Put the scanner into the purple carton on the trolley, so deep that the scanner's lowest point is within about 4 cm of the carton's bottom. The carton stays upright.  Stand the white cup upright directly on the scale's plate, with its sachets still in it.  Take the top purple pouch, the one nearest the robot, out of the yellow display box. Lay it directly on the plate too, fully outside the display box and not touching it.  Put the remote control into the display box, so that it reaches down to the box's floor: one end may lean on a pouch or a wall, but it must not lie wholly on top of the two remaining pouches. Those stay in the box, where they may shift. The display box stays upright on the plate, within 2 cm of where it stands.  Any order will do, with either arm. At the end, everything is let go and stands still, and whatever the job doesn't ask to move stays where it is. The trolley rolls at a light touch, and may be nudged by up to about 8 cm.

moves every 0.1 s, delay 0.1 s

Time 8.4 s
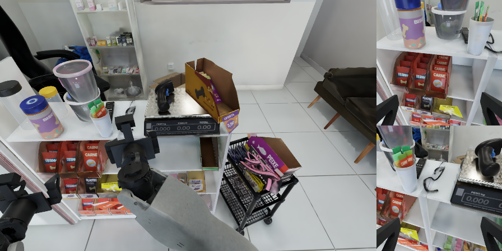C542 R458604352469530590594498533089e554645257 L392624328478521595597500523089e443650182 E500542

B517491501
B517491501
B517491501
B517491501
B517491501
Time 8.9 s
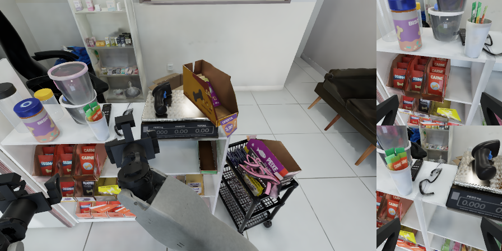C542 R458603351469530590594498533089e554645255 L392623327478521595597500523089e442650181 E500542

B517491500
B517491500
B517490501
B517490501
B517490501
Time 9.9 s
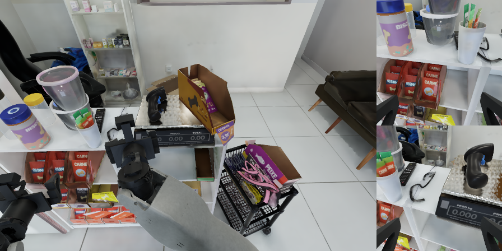C542 R458604353469530590594498533089e554645257 L392624329478521595597500523089e443651183 E500542

B517491501
B517491501
B517491501
B517491501
B517491501
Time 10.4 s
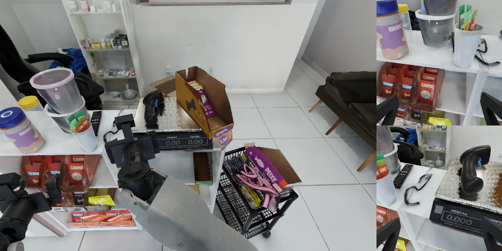C541 R456601353470530591595498532089e551643257 L390622330479521595598500522089e439648184 E500542

B517491500
B517491500
B517491501
B517490501
B517490501
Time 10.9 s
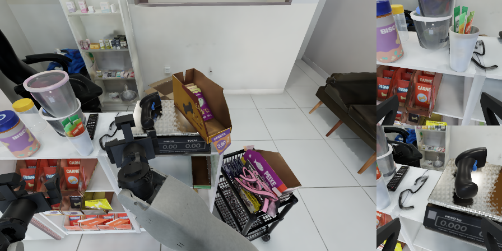C542 R461599351470530591595498532089e556641255 L395620328479521595598500522089e444646182 E500542

B517490501
B517491501
B517491500
B517491500
B517491501
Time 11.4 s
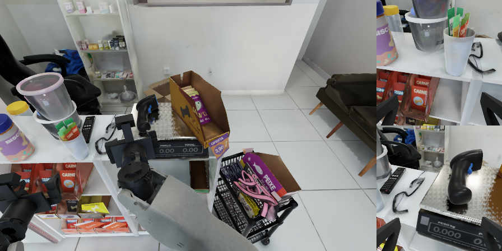C541 R453601352468530590594498534089e550642257 L388621328477521595597500523089e439647182 E500542

B517491501
B517491501
B517491501
B518491501
B518491501
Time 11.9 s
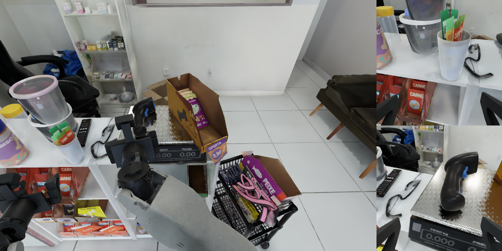C541 R458600354469530590594498533089e553642258 L392621331478521595598500522089e441647184 E500542

B518491501
B517491500
B517491500
B517491501
B517490501
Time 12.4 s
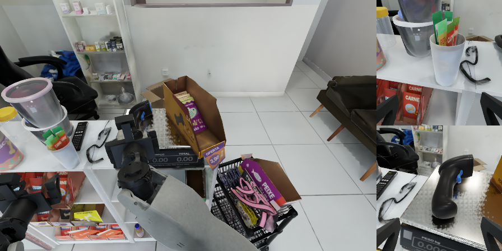C542 R459602349467530590594498535089e557644255 L393622323476521595597500525089e447649179 E500542

B517490501
B513493500
B508495500
hold
hold
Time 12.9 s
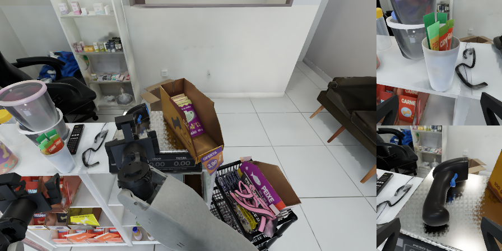C542 R458603351468530590594498533089e555644256 L393623327478521595597500523089e443649181 E500542

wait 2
R499502502 L500500504
R498504504 L499501508
R495509508 L497503519501499500500
R492513511e492500494 L494506528
R491515514e490500493 L493507535
R490516514500501501500 L491505536
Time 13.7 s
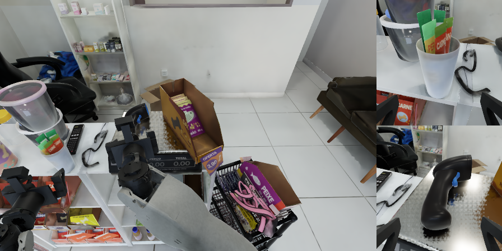C542 R454606354467529590594497535089e553644257 L390625333476521595597500524089e442650187 E500542

R492511509 L492501525
R494509510 L493500523
R493509514 L493504526
R493507517 L494504529
R493506517e493495505 L492502528
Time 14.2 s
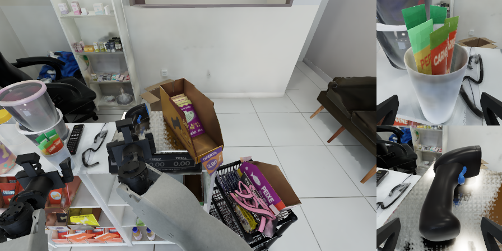C542 R450614361468530590594499534089e550643258 L386629348476521595597499524089e437652200 E500542

R493503515e492495504 L493500523
R494502513 L493500520
R496500509 L495500514
R498499507 L497499510
R499498504500500501460 L498498505500499501468
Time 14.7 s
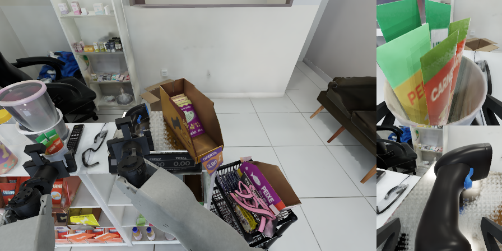C542 R448617367468530590594498534089e547641260 L384631358476520595597499524089e435652209 E500542

R499498502500500501460 L499498502500499501468
R500497501500500501460 L499499500500500500482
R499497501500500500460 L500499501500500500489
R499498501501500500460 L500499500500500500489
R500497501501500501460 L499499500500500500489
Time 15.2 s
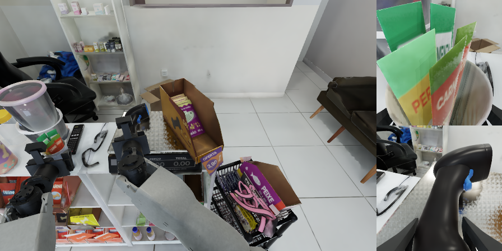C542 R448617367467529590594499534048e547641260 L383630358475520595597500525069e435652210 E500542

R500498500500500500460
R500496499 L500495500
R501494499 L500491499
R501487497 L501480498
R501481495 L501472497
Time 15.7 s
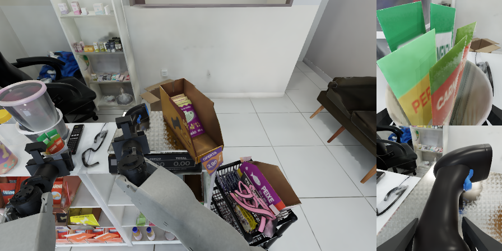C542 R448617368467530590594499535048e547641260 L383630358475520595597500525069e434652210 E500542

R501476495 L501463496
R501474495 L500461496
R501478496 L501471497
R501483497 L501480498
R500489499 L501489499
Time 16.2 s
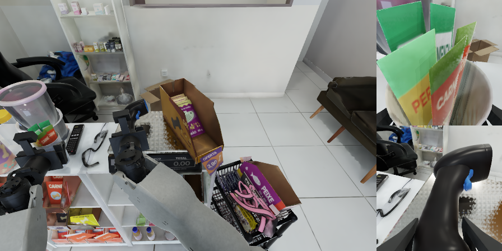C542 R448610365467531589594498535048e546641261 L384618357476521595597500525069e432651213 E500542

R500493500 L500493500
R501494501 L499494500
R501493500 L499494500
R500494500 L499494500
R500494500 L499494499
R501494501 L500495499
R500495500 L501497500
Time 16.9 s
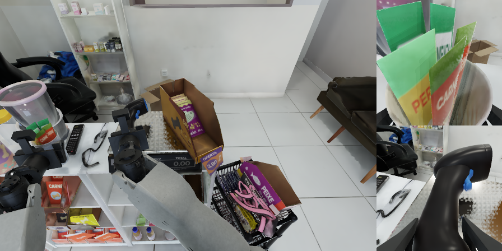C542 R448609365467530589594498535048e545640261 L384617356476521595597500525069e432651213 E500542

R500496500
R500498500
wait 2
R503496495500498500490 L503496502
R506494490500497500490 L506494504
R512490481500494500490 L511488508500502500490
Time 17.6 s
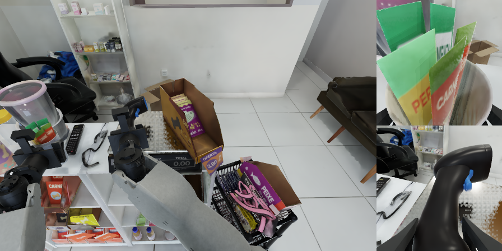C542 R449606364466529589593499536048e546641261 L384616357475521594597500525069e432651214 E500542

R517490474499491500490 L516484512500503500490
R516493479500493500490 L512485510
R517493480500494499490 L513483511501502501490e491496510
R517492475499492499490 L517483513501503500490e489495512
R518486470499490500490e534501502 L517480514500504501490
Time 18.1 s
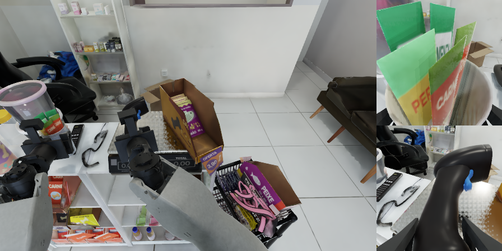C542 R455601353455529584588499547048e556643259 L391610362479521595598500522069e431650219 E500542

R515491481500494500490e529498506 L512483510
R516491483501494498490 L512482511501502500490
R518490477500493498490 L517483514500502500490
R517485469500491500490 L520479516501503500490
R514491480500494500490e528495507 L515484512501503500490e489493512
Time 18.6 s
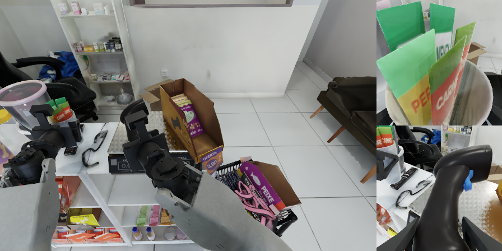C542 R462595342445530578581499558048e568644260 L398604367482522596598500518069e429649226 E500542

R514494481499493499490e533492511 L513486511500502500490e487492510
R519489479500492499490 L512485513500502501490
R522484474501492500490 L517482516500503501490
R514491481500494499490e532488511 L514486512
R516494482499492499490e542481517 L516490513501502500490
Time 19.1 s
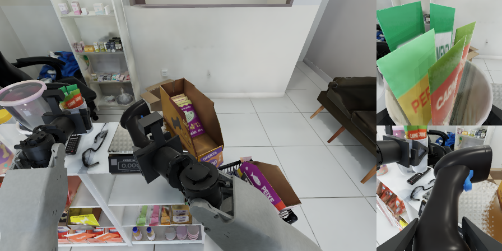C542 R470587329434528570572500569048e584641262 L408595375488521597599501512069e425646234 E500542

R524490483500490498490 L518493516500503500490e492492513
R533486487502492499490 L520491517500503500490e489491514
R533492489500490498490e564467512 L521493518501504500490
R534497490499488498490e576456513 L517496518501502500490
R541493495500487497490e584447510 L519498518501502500490
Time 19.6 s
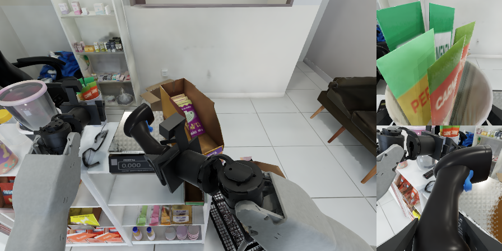C542 R479583321424529558561500579048e602634267 L418593382494521597600500506069e423644240 E500542

R549492499501487497490e591438502 L523501518500503500490e495493512
R554493498500485497490e595431493 L522503518500503500490e493492511
R558493498500483497490e596425485 L519501518500504500490
R550493500500486498490e581433485 L506497512
R555492500500485498490e580430478 L510498511
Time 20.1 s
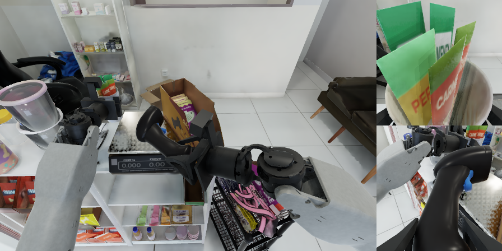C542 R492581318415531544546500589048e629617268 L429595391499522598600500501069e423641247 E500542

R560491500500484498490e577428471 L516502513501502500490e496494508
R564491501499482497490e573429465 L522504516501503500490e494492510
R554493502499486497490e557441470 L513502510
R557495505499487496490e552444467 L501500508500500501490
R559496506500488496490e546448465 L503502509
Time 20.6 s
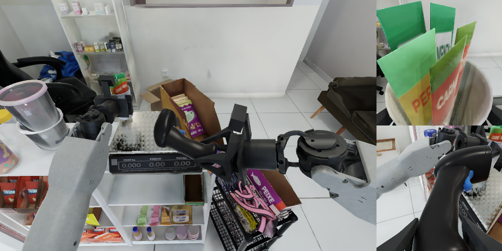C542 R509579315409532527528500596048e651598259 L440597396504522598600500496069e424640251 E500542

R559498508500489496490e539453465 L509503510501501500490
R543500508499494496490e526467475 L508502506e492494503
R539503510499497495490e519473479 L504504504e489494500
R537504510499497495490 L500504503
R539506510499497495490 L497504503
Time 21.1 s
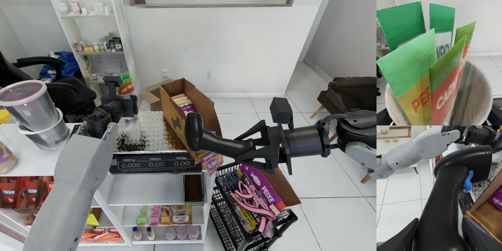C542 R526579318408539512512499599048e663583250 L441599399505521598600500495069e420638252 E500542

R529504510499500496490 L499503502
R529504511499501496490 L500504501
R532506510499499495490 L500504500e492496497
R537507511499498494490 L500506500e490496496
R529505512499501495490 L498506500
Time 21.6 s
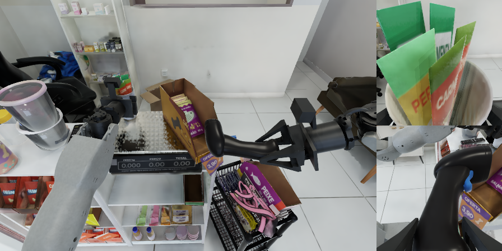C542 R541583320412546506507499600048e668575244 L441601400503521598600500496069e419638252 E500542

R528505511499501495490 L496503500
R532507508499499495490 L497503500
R537508509498499494490 L499503500
R530506511499501495490 L499502500
R528505510499500496490 L499502500e492495498
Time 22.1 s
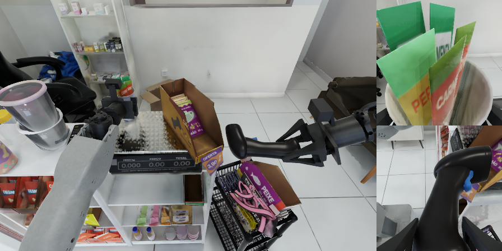C542 R556587325417556505505498600048e670569239 L441601400504521598600500496069e417637252 E500542

R531507509499498495490 L499502500e490495498
R537509510499499494490 L497501500
R528506511499501496490 L499502500
R526507511500500495490e500500498 L501501500500501500522
R529512513501498494490 L501500500500501500522
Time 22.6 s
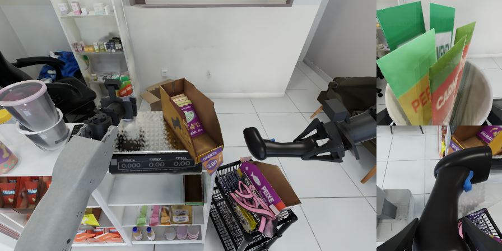C542 R570591329423564503502497600048e671567237 L440601400503520598600501496071e415636251 E500542

R529517513500498494490 L500500500500500500515
R521514509499500496490
R518512511501499496490 Le492495500
R521516514502497494490 Le491494500
R526521518502498492490
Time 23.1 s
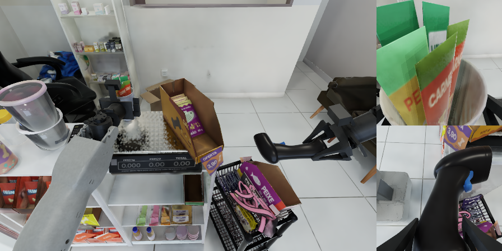C542 R581598334430572501495494600048e671568238 L440602400504520598600500496088e414636251 E500542

R518514513501500496490 L498497501
R516512511501499496490 L500497499
R521516515503497494490 L501497496
R526521519503497492490 L501498495
R518515513501499495490 L502499496
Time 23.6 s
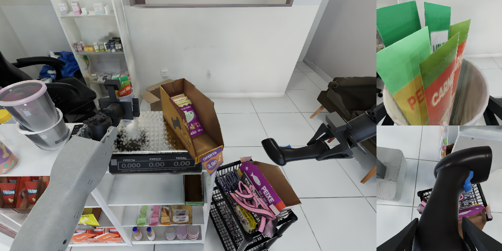C542 R591607340439579502490490599048e670571241 L440602400503520598600501496088e413635251 E500542

R516513511502499496490 L500500493e490495495
R520516515503498494490 L499500489e487496491
R526521518503498493490 L498498486
R518514513502499496490 L500499490
R516514511501499496490 L501500487
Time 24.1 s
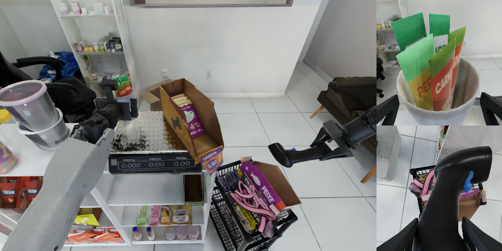C542 R602618348450587504483486598048e668574244 L439599396503519598600501497088e409634248 E500542

R521517514503498493490 L500498483
R525521518503498492490 L501498480
R517514512501499496490 L500500486e487495489
R516515512502499496490 L500501488e486493491
R520518515504498494490 L499499487
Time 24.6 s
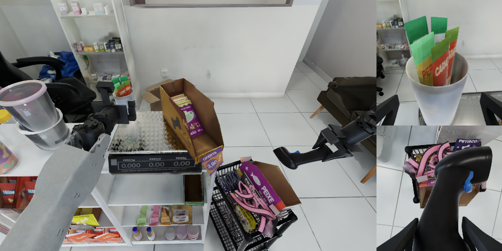C542 R611627354460592506476484596048e666577248 L439597389503519598600500496088e407635243 E500542

R524523517504498492490 L500498486
R516516511501500496490e495509505 L501500490
R510518510502501496490e494511504 L502502494
R511526512504501494490 L501502495e489493496
R512534512503500493490 L500501494e487491496
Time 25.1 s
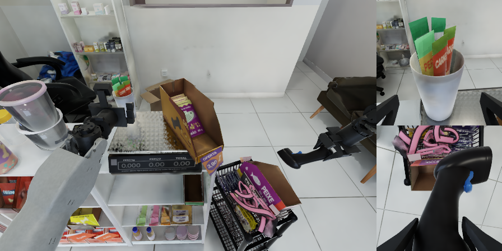C542 R620636362472595512471480593048e663581250 L439596385503519598600500497088e404634240 E500542

R508536509502501494490 L499499496
R504537509503503494490 L500501498
R502535508504503494490 L501502499
R501525504502502496490 L501502499
R502520504502503498490 L502502499e491493499
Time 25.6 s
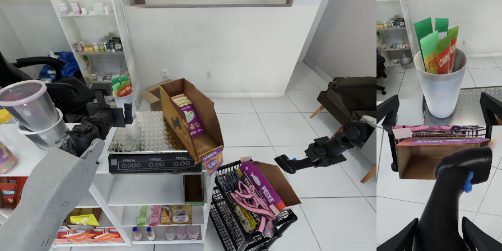C542 R622653367484597518467477592048e660587252 L438596384503519598600501497088e401632239 E500542

R503517506502503498490 L502501499e490492500
R506518504502503497490
R504516502501503497490 L497496500
R502513502501502498490
R501510501
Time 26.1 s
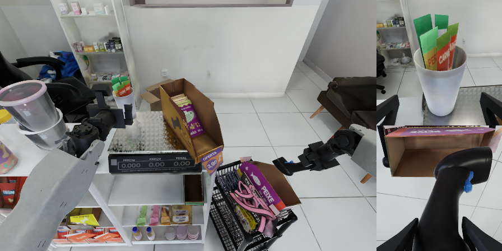C542 R623661369489597522468475592048e659590253 L438597383503520598600501497088e399631239 E500542

R502505502
R505505501500503499490 Le492493500
R505506501501503499490 Le491492501
R504508501501502499490 L499497500
R503509500 L499497501
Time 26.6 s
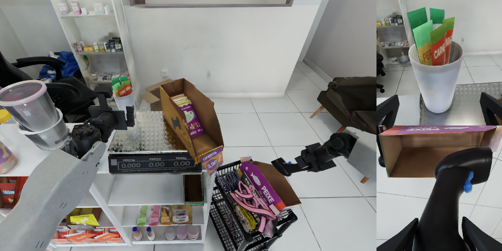C542 R623664370491597524468474591048e657592254 L439598383504521598600501496088e397630239 E500542

R503507500500502499490 L500498501
R503503500
R504500501
R504500500
R503500500
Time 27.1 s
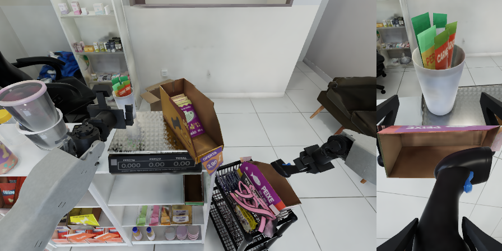C542 R623666370492597524468475591048e657593254 L439597383503520598600501496088e397629239 E500542

R503500500
hold
hold
hold
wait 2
R498502500 L502497499498502500460
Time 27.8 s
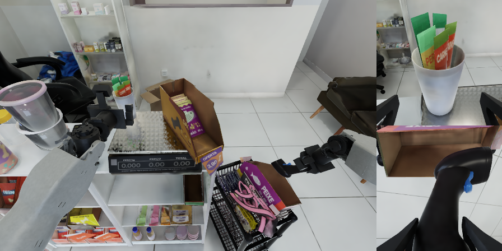C542 R623667370492597524469475592048e657593254 L439597383503520598600501496088e397629239 E500542

R497506501 L504495498497503500460
R495515501 L507490496493506502460
R490522502500499500490 L512486495491509503479
R487528502 L514479494490511504495e475468519
R485532502499498500490 L514477493488511504500e471461523
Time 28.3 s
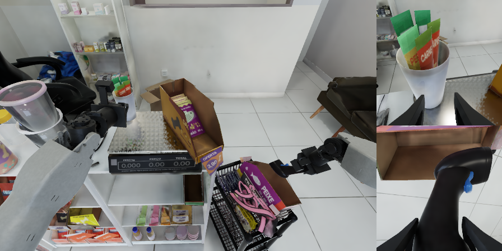C542 R622672372492596526470473592048e655595256 L443595382513531594599500486032e394625243 E500542

R485534503 L513475492487512506500
R484533504 L511471494488512506500
R484532504 L515473495489512504500e467439526
R485530506 L518479493486513505500e458417524
R485531505 L516476498486514508500e459402528
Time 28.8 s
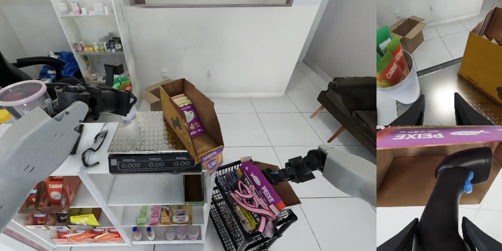C542 R616689373493597524469475592048e647604260 L454587377529550581594500466032e383607254 E500542

R485532504 L521475501484517509500e463386534
R485530503 L532475504483520510500e470372543
R486526504 L541477508480524512500e479356551
R488521504 L547478511478527515500e488340559
R490517504 L552478516476531517500e499323566
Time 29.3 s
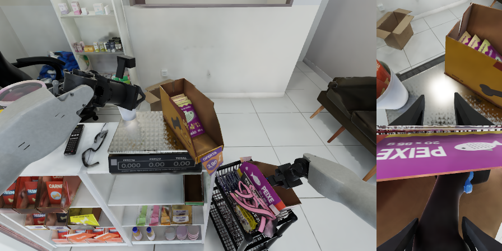C542 R611703375493597524469475592048e640610263 L460584378535557574590502456032e377593260 E500542

R494509502 L543478515477528517500e499327559
R495507501 L547477519475531519500e511316566
R495508501 L552476522473534522500e525303573
R497505501 L543476521475531522500e525311566
R497503500 L547474525473534524500e540301572
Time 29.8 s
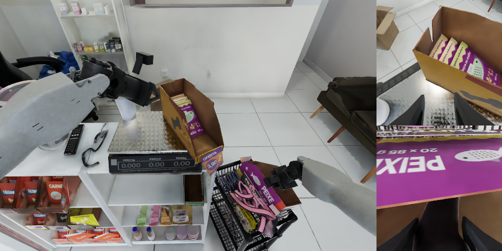C542 R608710376493597524469475592048e635613266 L473584379544563565582501443032e378581269 E500542

R497503500 L553472528472537527500e557294578
R497501501 L543472527474534527500e555302570
R498500500500499500534 L542469530473535529500e565301571
R499499500500499500534 L541467532473536531500e576303572
R500499500500499500529 L534465533475533531500e578311567
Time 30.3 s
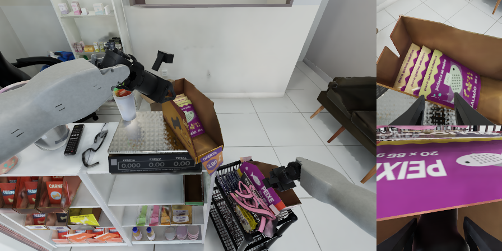C542 R607711376492597524469475592061e634614266 L486584380551568552572498431032e382569279 E500542

R500499499500499500508 L529469531475532531500e579320562
L520472527477528530500e574332553
L511475524478524529500e568344545
R500495499 L502478521480520528500e561357537
R500491498 L494481519482517527500e555371529
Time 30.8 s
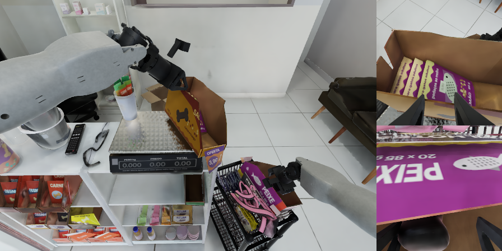C542 R610711374492597524469474592079e636614263 L498579384555574539559498420032e391553289 E500542

R502481495 L489482517484513525500e549385523
R505472493 L485484514487510522500e542399517
R507465492e519489486 L483485512489508520500e536414512
R508463491e520488485 L481486511491505517500e529429508
R505476492 L482486510494503514500e523445505
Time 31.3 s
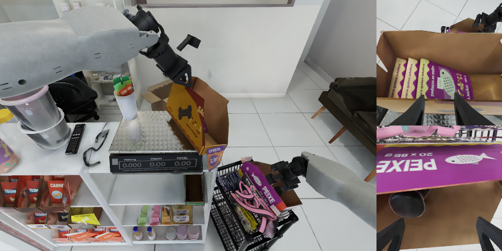C542 R610698373491596525469473591079e642610260 L501578386550583524549495413032e399535295 E500542

R505482488 L485487509497501510500e516461502
R504480489 L491488508500500506500e510477501
R500476491 L498490505
R504484496 L501495500
R504487497
